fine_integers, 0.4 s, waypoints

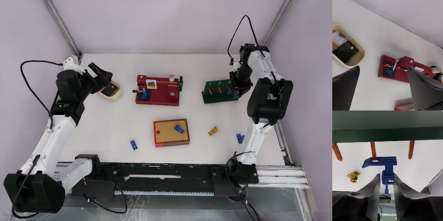R 365 -350 115, 4 0 -100, 12 -99 0, 18. L 344 273 259, 95 -9 -30, 8 -86 51, 82. Camera -147 -22 874, 48 2 -88, 2 -100 -1
36549,-34992,11513,-31338,-1932,-612,1838,34406,27252,25886,22083,5198,15689,8200

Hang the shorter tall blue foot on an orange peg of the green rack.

36889,-34947,11409,-31339,-1940,-592,0,34411,27254,25906,22077,5197,15695,8200
